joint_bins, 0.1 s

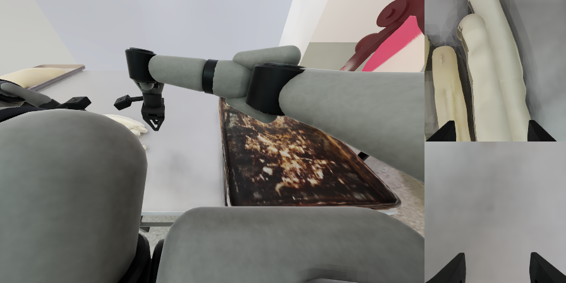R joints -80 -24 -61 -61 1 59 -76, 451 277 115, -4 19 -98, 97 24 1, 37. L joints -43 93 -40 -75 34 -28 -90, 402 486 113, 4 -48 -88, -100 -8 0, 41. Torso joints 577. Base. Camera 66 61 422, 70 0 -72, 0 -100 0

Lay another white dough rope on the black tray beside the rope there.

128 128 128 128 128 128 128 102 128 128 128 128 128 128 128 119 128 128 132 128
